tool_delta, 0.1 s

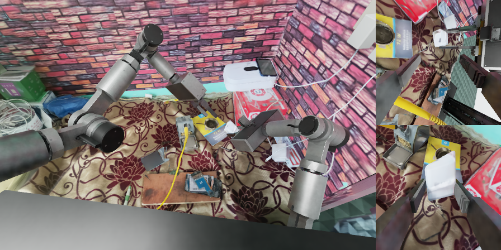R 174 559 407, -32 78 53, 75 -13 65, 37. L 77 488 433, 68 69 -25, 41 -64 -65, 59. Base. Head 7 52. Camera 687, 0 79 62, 100 0 0

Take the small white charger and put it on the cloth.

R526475498500513505478 L500497503500500499499 B500500500 E500500
